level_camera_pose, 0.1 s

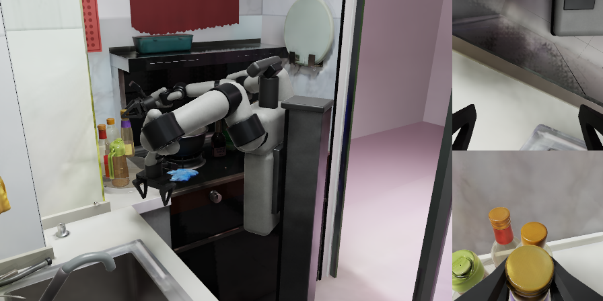R -418 444 1645, -87 35 -34, -36 1 93, 32. L -239 629 1252, -3 100 3, 86 4 -50, 89. Base. Camera 725, 0 34 94, 100 0 0
R396611661413535466464501593032 L440657563497600503586504450089 B500500500

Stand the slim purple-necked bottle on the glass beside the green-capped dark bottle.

R400610659413533464462501593000
